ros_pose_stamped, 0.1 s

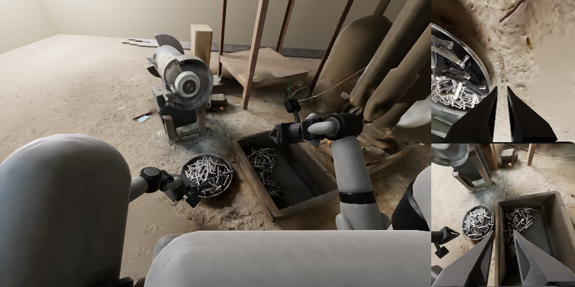R 539 -161 301, 62 35 -70, 28 -93 -22, 38. L 430 198 52, 10 -11 -99, -75 65 -15, 17. Base. Camera 65 59 748, 69 0 -72, 0 -100 0
right_pose: {position: {x: 0.5392, y: -0.1615, z: 0.3012}, orientation: {x: -0.916, y: -0.094, z: -0.356, w: 0.156}}
right_gripper: {position: 0.0377}
left_pose: {position: {x: 0.4302, y: 0.1984, z: 0.0518}, orientation: {x: -0.413, y: 0.907, z: -0.072, w: 0.024}}
left_gripper: {position: 0.0171}
base: {forward: 0.0000, left: 0.0000, turn_left: 0.000}

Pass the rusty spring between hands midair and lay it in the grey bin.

right_pose: {position: {x: 0.5392, y: -0.1616, z: 0.3011}, orientation: {x: -0.917, y: -0.094, z: -0.356, w: 0.156}}
right_gripper: {position: 0.0381}
left_pose: {position: {x: 0.4285, y: 0.2031, z: 0.0466}, orientation: {x: -0.411, y: 0.909, z: -0.067, w: 0.022}}
left_gripper: {position: 0.0185}
